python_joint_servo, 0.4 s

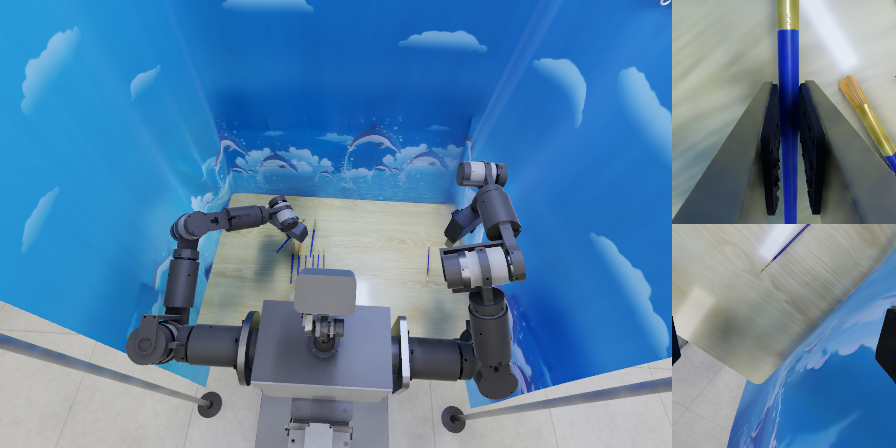R joints 54 107 -98 -69 19 -76 139, 382 -392 322, 1 -1 -100, 64 -77 2, 86. L joints -17 89 40 -71 -113 54 -30, 502 169 56, 18 -3 -98, -49 -87 -7, 7. Camera -176 -17 1273, 52 1 -85, 5 -100 2
right.servo_j([0.944, 1.876, -1.718, -1.198, 0.327, -1.332, 2.425])
right.gripper.move(0.086)
left.servo_j([-0.292, 1.559, 0.694, -1.236, -1.976, 0.947, -0.527])
left.gripper.move(0.007)

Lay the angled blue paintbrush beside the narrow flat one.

left.servo_j([-0.484, 1.631, 0.854, -1.660, -1.919, 0.790, -1.449])
left.gripper.move(0.000)
